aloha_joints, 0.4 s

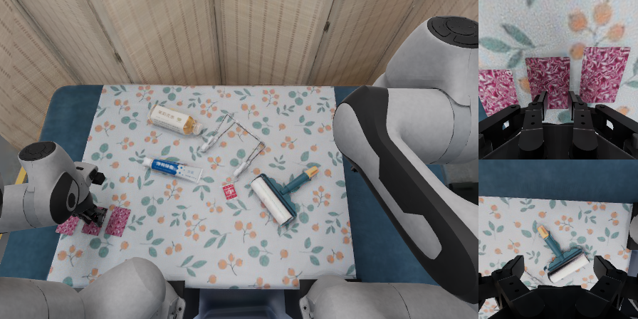R joints 0 -40 0 -154 1 113 44, 329 -250 312, 0 1 -100, -100 0 0, 85. L joints 38 5 0 -163 30 155 -22, 231 448 34, -27 6 -96, -22 -97 0, 27. Camera 66 3 884, 39 0 -92, -1 -100 -1
[0.664, 0.094, -0.001, -2.836, 0.517, 2.697, -0.389, 0.32, -0.009, -0.704, -0.005, -2.691, 0.013, 1.980, 0.765, 1.00]

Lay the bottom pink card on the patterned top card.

[0.617, 0.075, -0.034, -2.883, 0.516, 2.710, -0.472, 0.72, -0.009, -0.704, -0.005, -2.691, 0.013, 1.980, 0.765, 1.00]
